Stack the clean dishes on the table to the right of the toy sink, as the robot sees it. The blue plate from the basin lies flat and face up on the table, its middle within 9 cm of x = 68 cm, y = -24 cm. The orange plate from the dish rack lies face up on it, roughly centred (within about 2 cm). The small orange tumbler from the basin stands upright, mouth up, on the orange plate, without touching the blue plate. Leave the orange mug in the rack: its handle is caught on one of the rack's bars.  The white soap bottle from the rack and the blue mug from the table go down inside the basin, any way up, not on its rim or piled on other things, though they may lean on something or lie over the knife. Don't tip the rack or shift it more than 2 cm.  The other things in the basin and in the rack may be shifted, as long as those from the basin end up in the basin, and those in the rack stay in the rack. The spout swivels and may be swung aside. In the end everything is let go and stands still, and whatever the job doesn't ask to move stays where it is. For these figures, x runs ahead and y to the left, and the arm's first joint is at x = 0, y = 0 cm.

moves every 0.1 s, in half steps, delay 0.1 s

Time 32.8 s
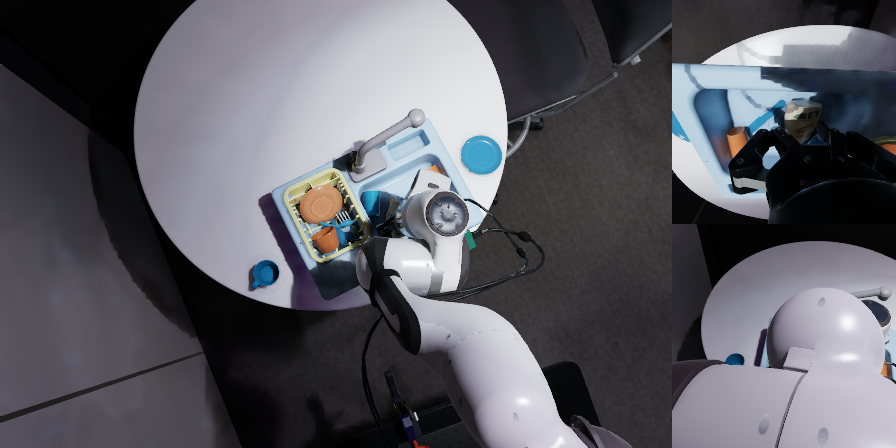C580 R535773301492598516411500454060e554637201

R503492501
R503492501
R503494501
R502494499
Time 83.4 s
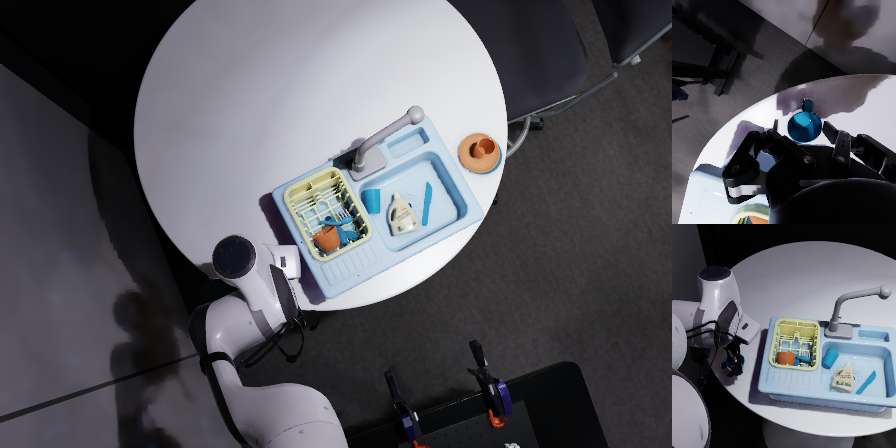C580 R462779269502600499421502561079e515656181

R496500506504494505500
R496500506503494503500
R497502505
hold
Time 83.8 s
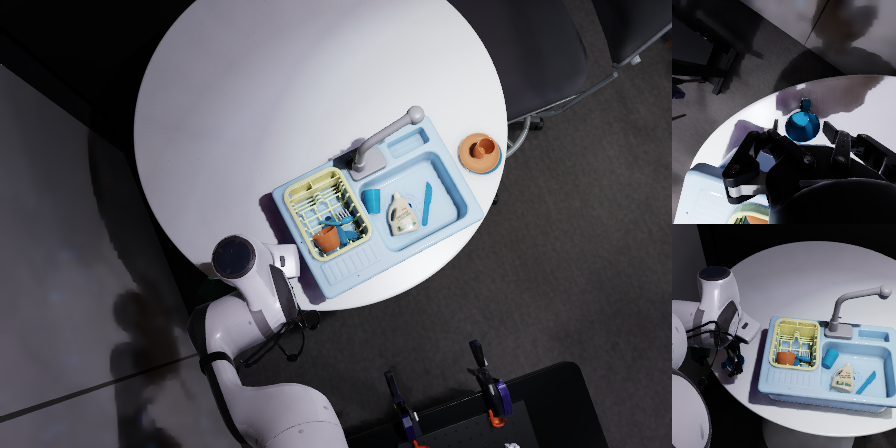C580 R461779270501600499420501560079e515656181

hold
hold
hold
R503500497
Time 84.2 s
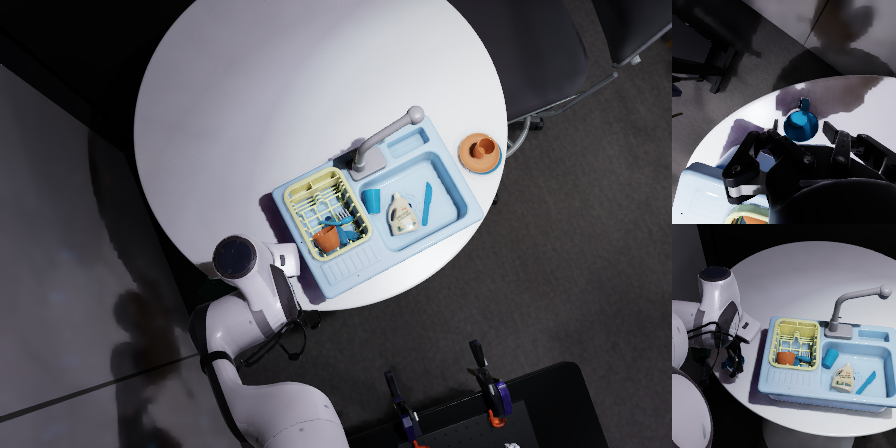C580 R461779271501600500419500559079e515656181

R503500497
R503500497
R503498497
R501498497
R501496497
R499496498
R499496498500500500460
R499496498500500500460
R499496498500500500460
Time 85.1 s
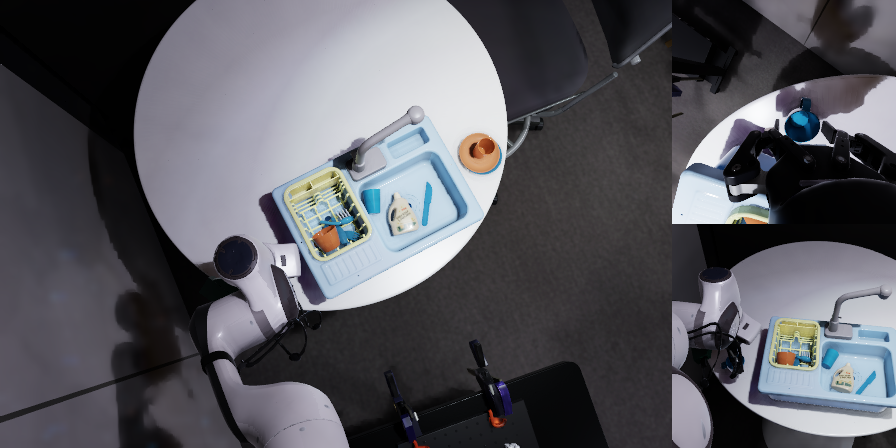C580 R461780271501600500419500559071e515656181

R499496498500500500461
R501452497500500500467
R501406497500500500467
R503366497500500500467
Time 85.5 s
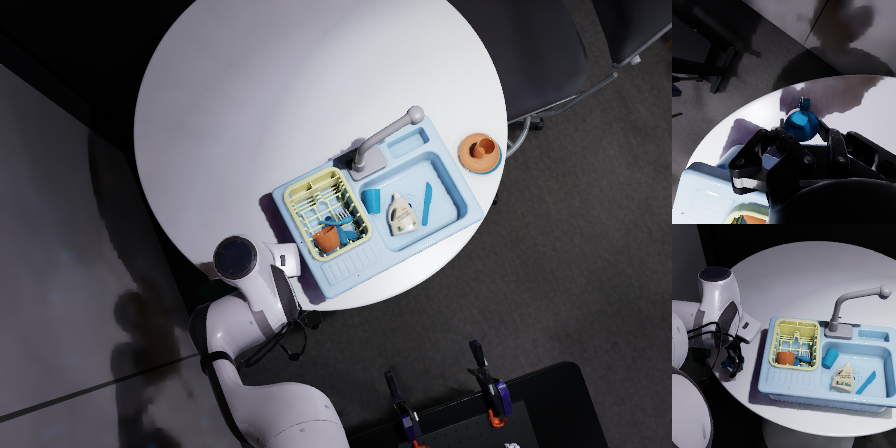C580 R460778271500600501419499559060e516655181

R510342491
R527348491496502495490
R541362495496504495490
R566410510496508493490
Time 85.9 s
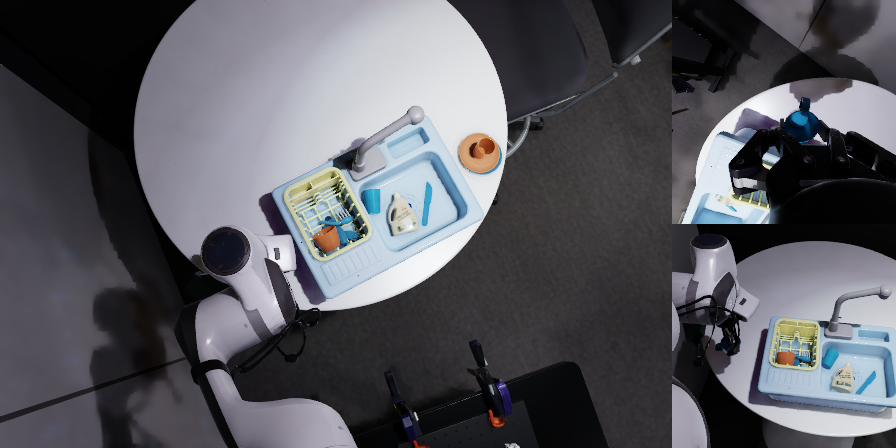C580 R459756272497600502418497558060e521646177

R587452522498510492490
R597482527497510490490
R601498532497506490490
R600500537498504492490
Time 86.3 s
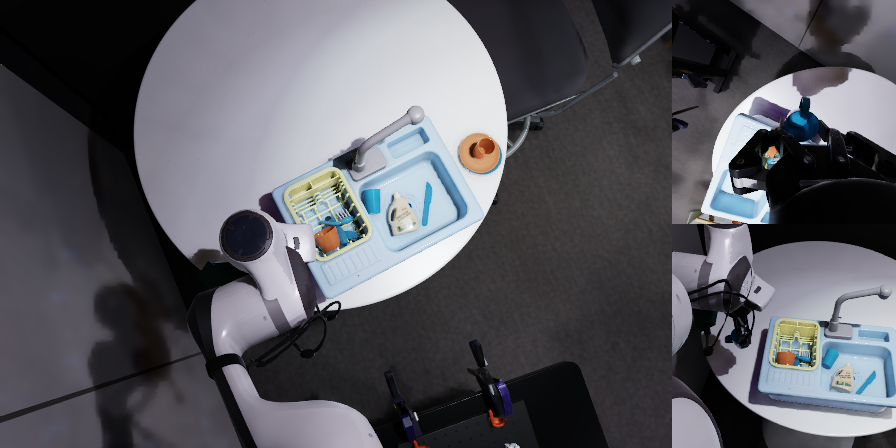C580 R469747276497600501421497561060e526640177

R602496540498504494490
R575494530500504494490
R573492531
R574492533501502496490
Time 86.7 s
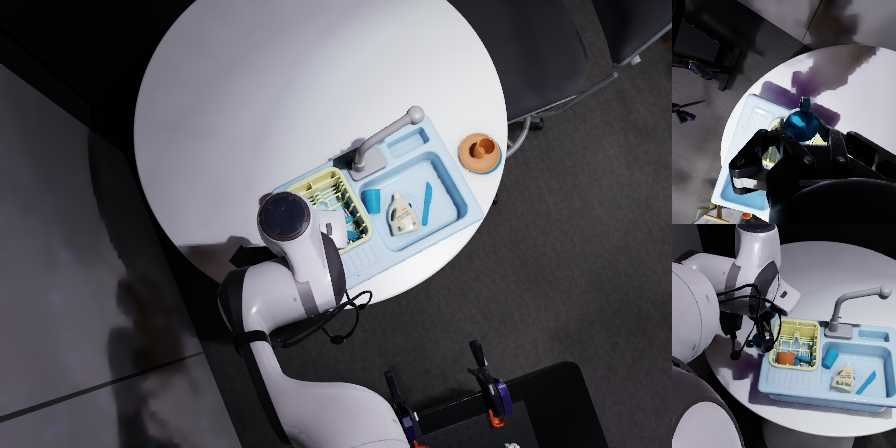C580 R482748281499600500423499563060e529639179

R585492540501504496490
R568492533
R571492536
R573492537501502497490
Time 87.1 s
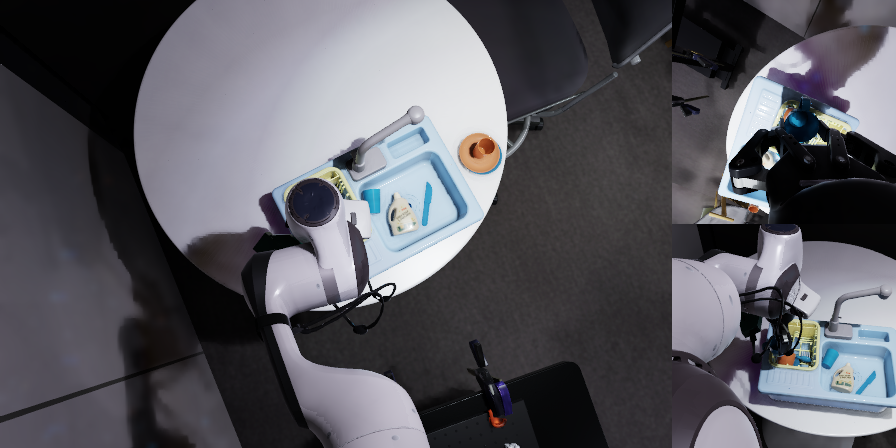C580 R492748286499600499424500565060e531638181

R583492542501504497490
R566492535
R569492536
R571492538502504499490
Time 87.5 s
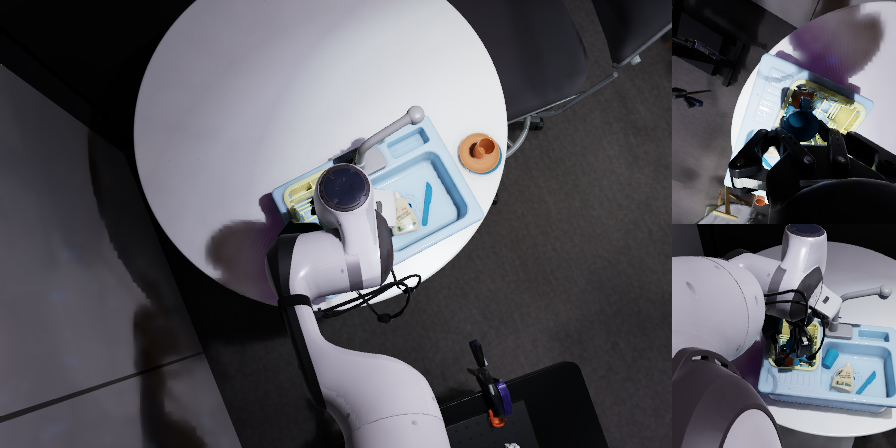C580 R503748291500600499425500566060e533638184

R579492543
R562494536
R565494538502504499490
R568494541500506500490
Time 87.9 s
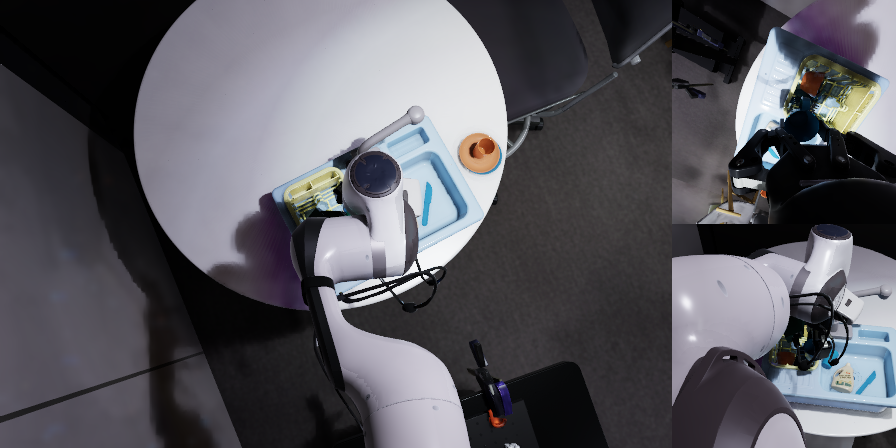C580 R513748296500600500426501567060e535638186

R576496547
R561496539
R564498542500504500490
R567498545501504497490
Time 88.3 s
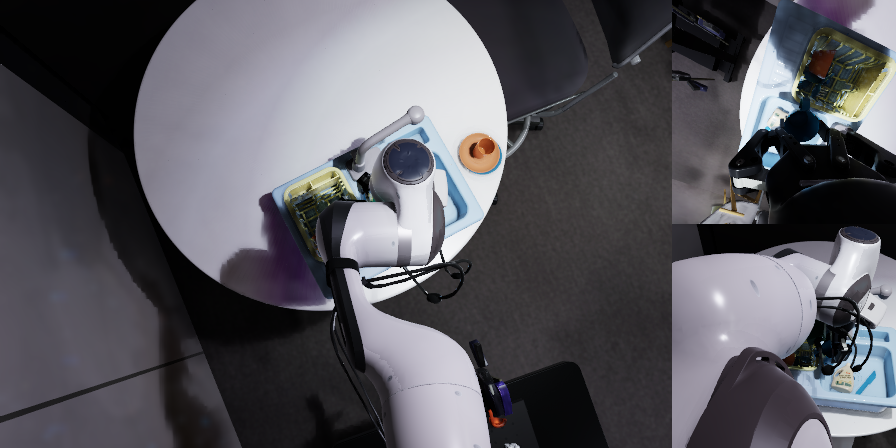C580 R523748300499600500427500569060e538638189

R576498553501506497490
R559498546
R563500551
R566500554499504496490
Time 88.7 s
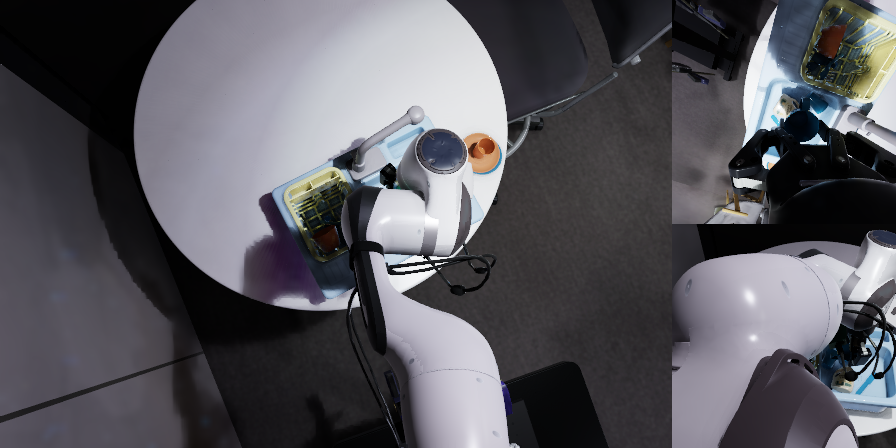C580 R535747305498600500429499571060e540638193

R576502559499504496490
R560502550
R562514547497504497490
R562526547497504497490
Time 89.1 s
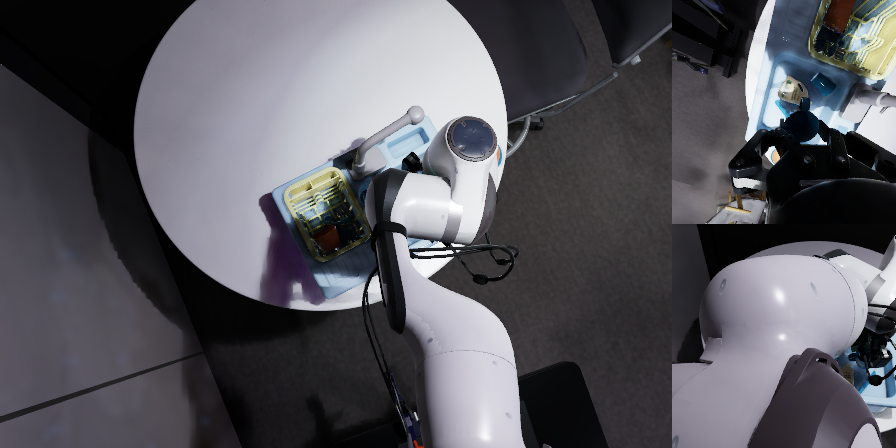C580 R545747311498600502431498572060e542640197

R547526541496502495490
R535548535496502495490
R516564529
R506572523
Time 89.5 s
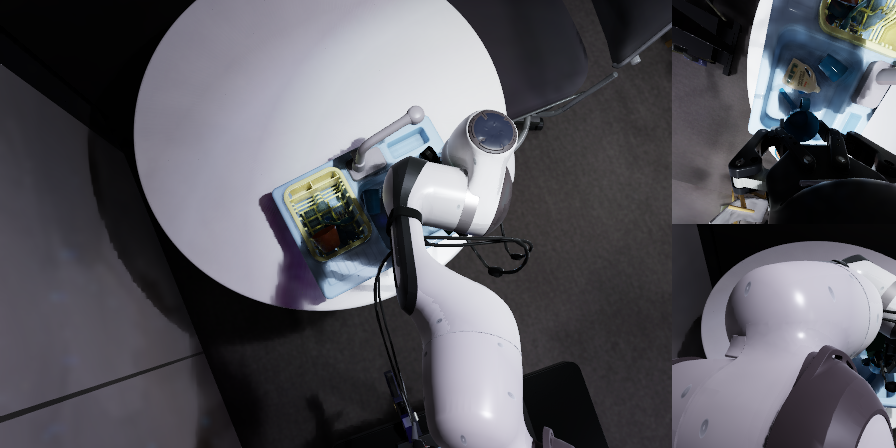C580 R553752314499600501433498574060e543643201

R504570524
R504560526
R502548527
R502538527
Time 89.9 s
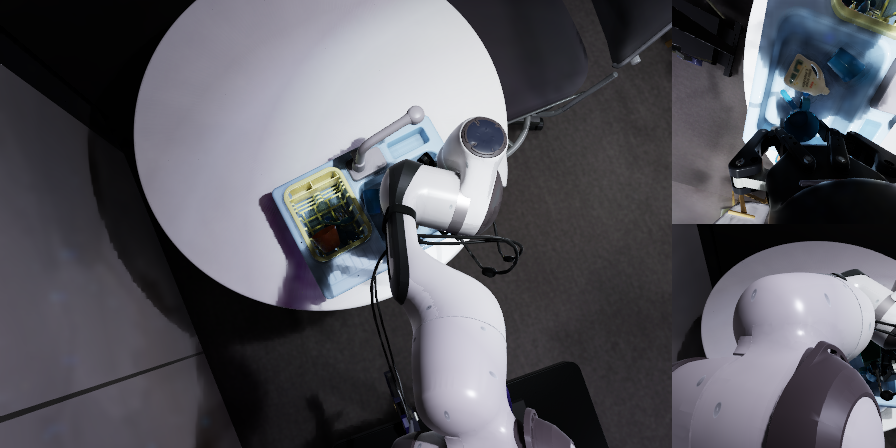C580 R553761314499600499433500574060e541648204

R500530525
R502520525
R502520525
R502520525
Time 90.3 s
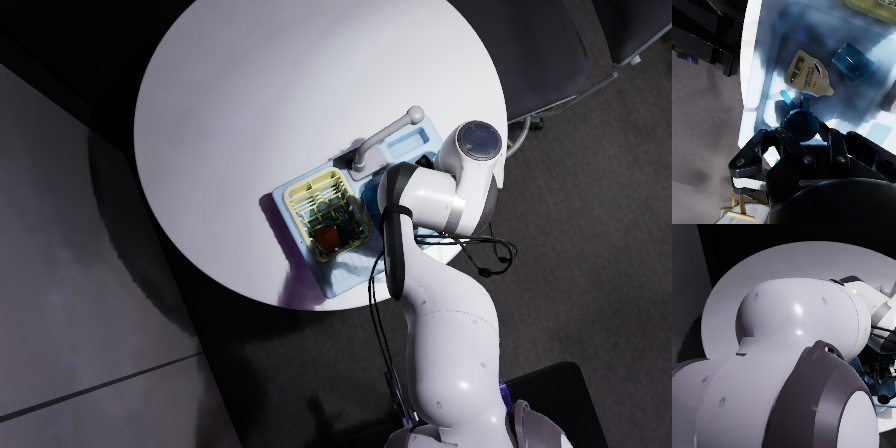C580 R553765314500600499433500574060e540650206

R501524523
R501526523
R501522523
R501516523
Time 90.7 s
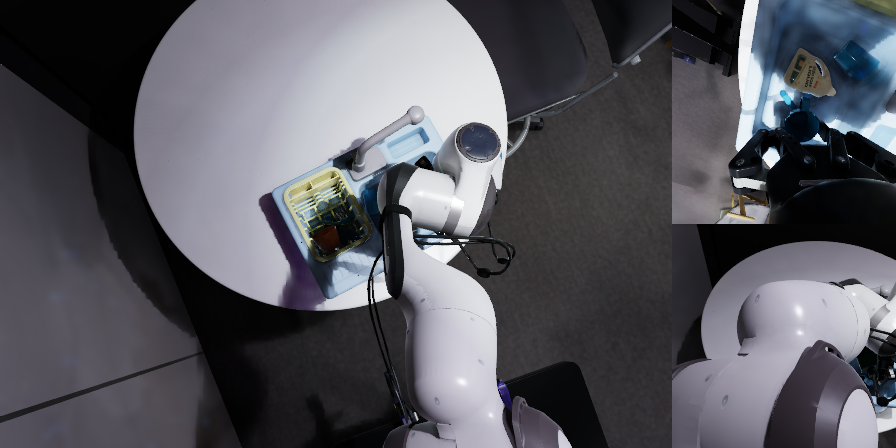C580 R553767314500600500433500574060e540651206

R501512523
R501508523
R501506521
R501506515
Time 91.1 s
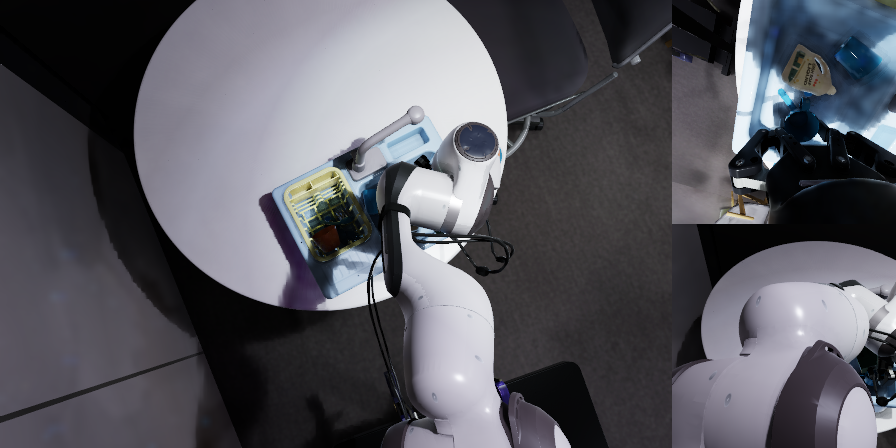C580 R553768315500600500433500574060e540652207

R501504508
hold
R499502496
R500502494
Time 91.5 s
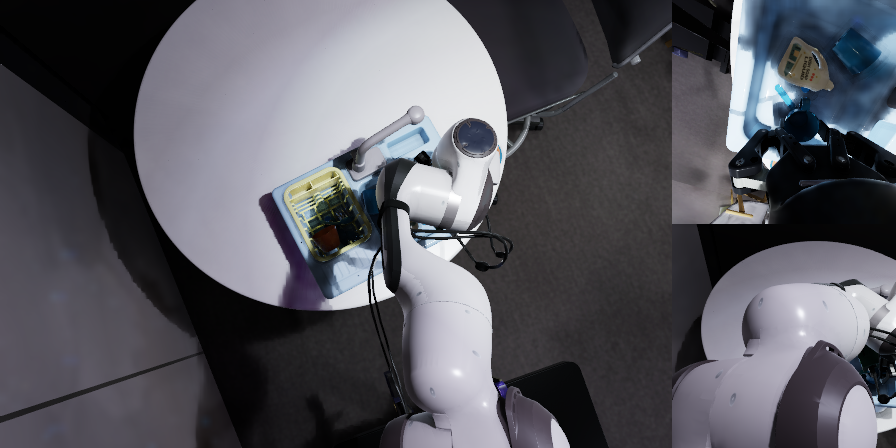C580 R553769318501600501432500574060e540654209

R500502494
R500502494
R500502494
R500502494
R500502494
R500502494
R500502494498500501514
R500500494498500501512
R500456494498500501512
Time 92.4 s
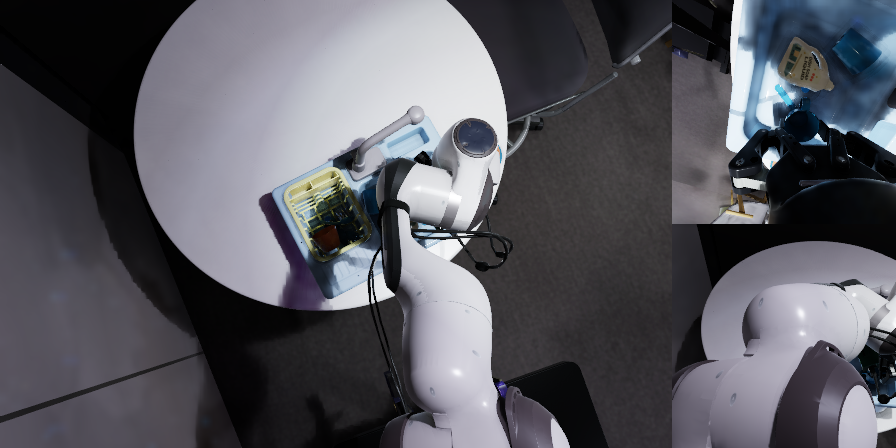C580 R553769317500600500432500574064e540654209

R499410498500500500505
R491374486502500499516
R482352466502500499516
R469356430502500499513
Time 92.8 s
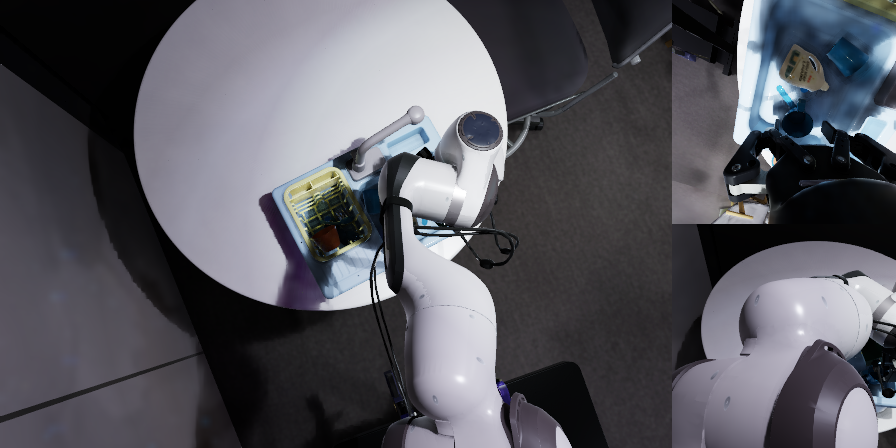C580 R553764317500600499432501573075e540652208

R458372398
R453390375
R451400363
R467430393
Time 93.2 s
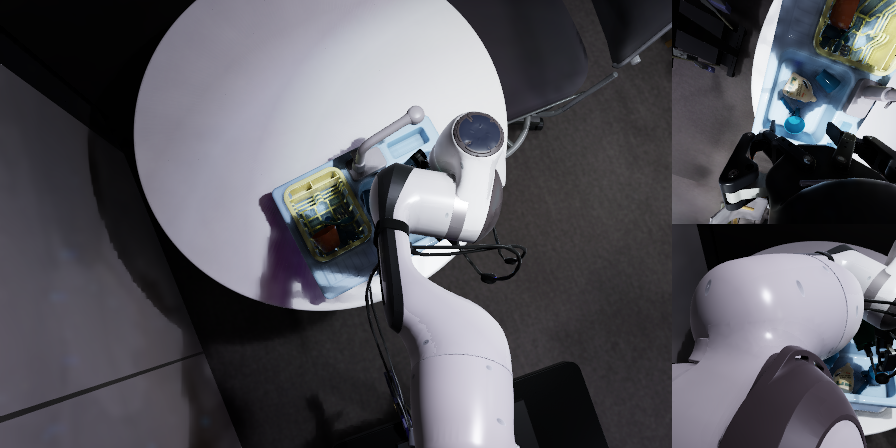C580 R546743307501600500431501572088e541639194

R485458427
R503482459
R517492480
R518492490503504497500
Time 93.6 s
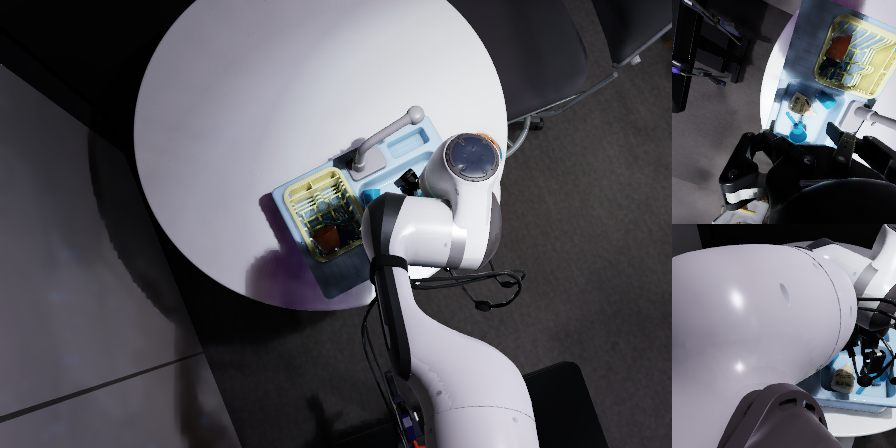C580 R541737297499600498431500572088e544631185

R507490496506502498500
R497490499
R494492500
R496496501
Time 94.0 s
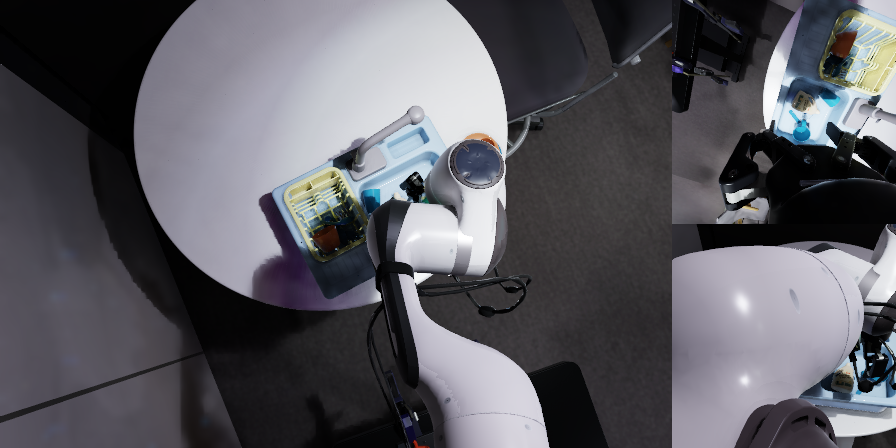C580 R543737296500600500432500573088e545630183

hold
R503500503
R503502503
R503502503
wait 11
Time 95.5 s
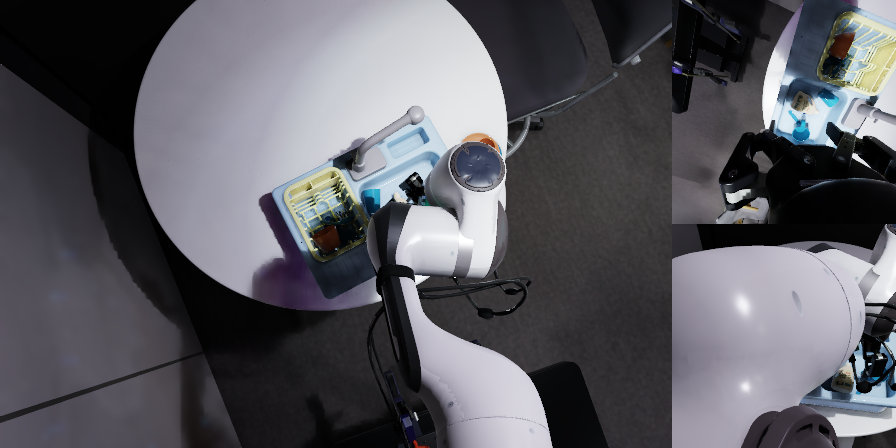C580 R543736296500600500432500573088e546629183

hold
hold
hold
hold
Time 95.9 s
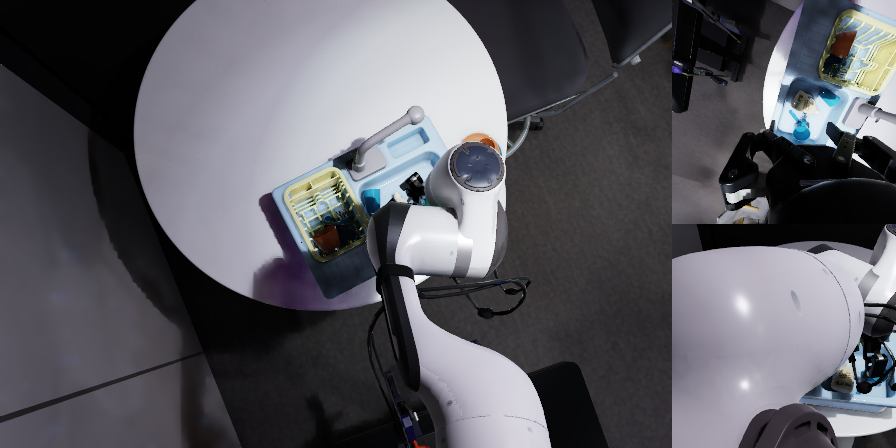C580 R544736296500600500432500574088e546629183

done
